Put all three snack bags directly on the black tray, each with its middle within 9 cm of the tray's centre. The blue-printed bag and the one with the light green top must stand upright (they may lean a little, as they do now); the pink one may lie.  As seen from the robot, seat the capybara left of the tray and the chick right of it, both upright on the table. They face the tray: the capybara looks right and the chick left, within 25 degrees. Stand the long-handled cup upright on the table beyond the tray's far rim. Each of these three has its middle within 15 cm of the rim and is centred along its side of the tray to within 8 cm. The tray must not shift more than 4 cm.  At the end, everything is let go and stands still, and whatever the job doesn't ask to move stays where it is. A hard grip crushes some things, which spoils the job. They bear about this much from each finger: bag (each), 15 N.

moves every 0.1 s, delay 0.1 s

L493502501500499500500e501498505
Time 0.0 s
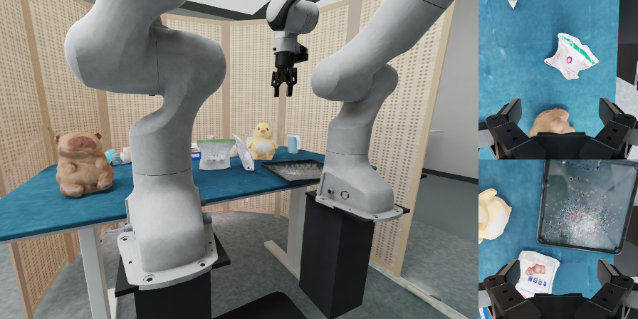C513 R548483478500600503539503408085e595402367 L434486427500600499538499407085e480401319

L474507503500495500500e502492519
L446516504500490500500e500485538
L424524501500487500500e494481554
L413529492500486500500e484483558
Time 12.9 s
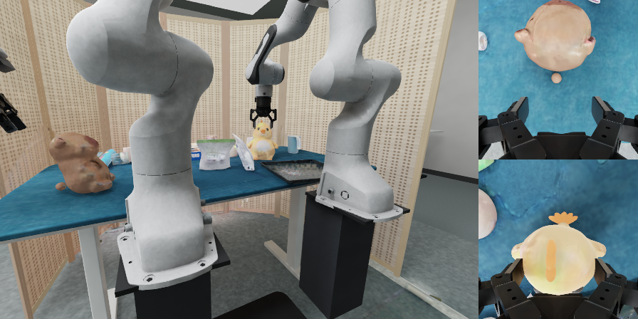C513 R535520537500600500600500495076e569402435 L354510396536591522552500414070e437399361

R509479493500500500491
R514472491
R514473491
R507487495
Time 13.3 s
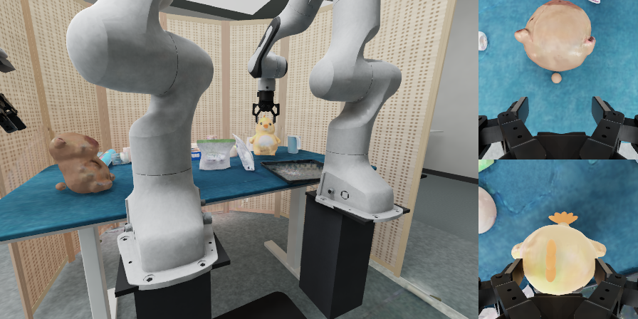C513 R540511534501600500600499495076e571399431 L354510396536591522552500414070e437399361

R501496498
hold
hold
hold
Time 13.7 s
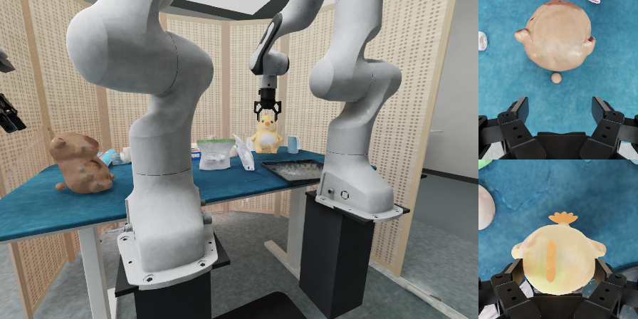C513 R540510533500600500600500495076e572399429 L354510396536591522552500414070e437399361

hold
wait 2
R514499493500505500490
R528499487500511500490
R533499484500511500490
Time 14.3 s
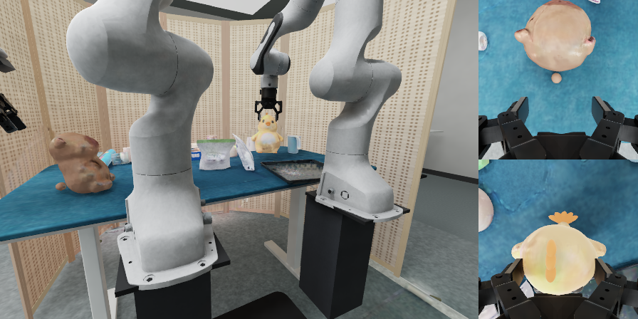C513 R545509531500600499599500487076e573398426 L354510396536591522552500414070e437399361

R529499487501510500490
R527499488500511500490
R529499488500511500490
R531497488501511500490
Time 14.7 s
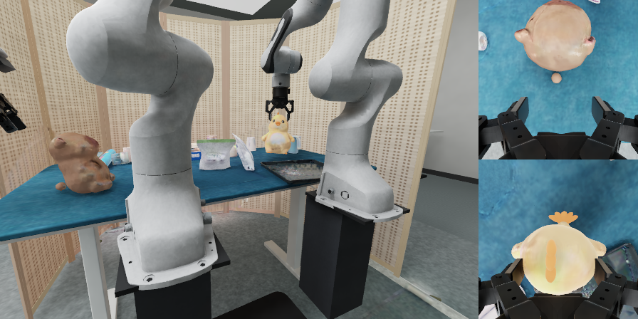C513 R558509525500600499596500471076e577395419 L354510396536591522552500414070e437399361

R530497488501512500490
R529497489501511499490
R531499489500510499490
R530499488500511499490
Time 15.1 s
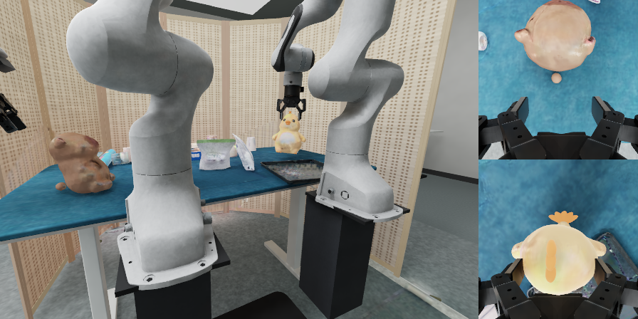C513 R570508521500600500590500456076e580394413 L354510396536591522552500414070e437399361

R529500487500511500490
R530500486500511500490
R530501485500511499490
R529501486500510499490
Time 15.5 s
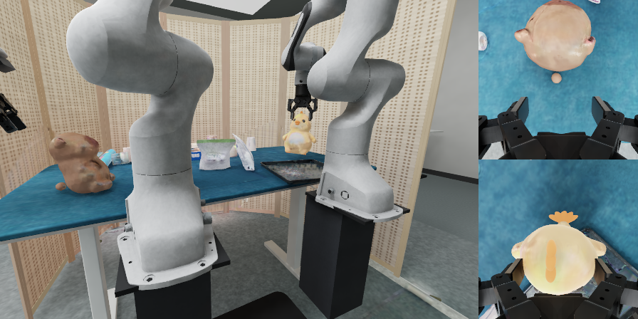C513 R583508515499600499581500441075e583394407 L354510396536591522552500414070e437399361

R529501486501511499490
R529501486501512500490
R529502486501510499490
R529502485500510499490
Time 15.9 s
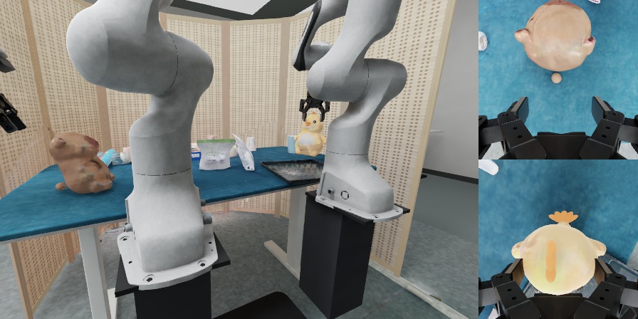C513 R595508509499600500570500429075e584393402 L354510396536591522552500414070e437399361

R529503485500512499490
R529503485500511499490
R529503485501511499490
R528503485501512499490
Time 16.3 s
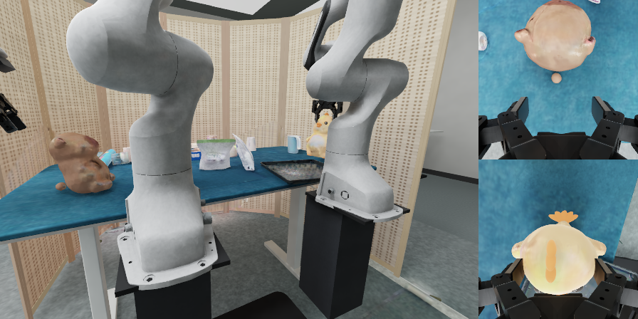C513 R607509503499600500557500418075e585393398 L354510396536591522552500414070e437399361

R528504485500510499490
R529505485500510499490
R527505485500511499490
R526506485500510499490
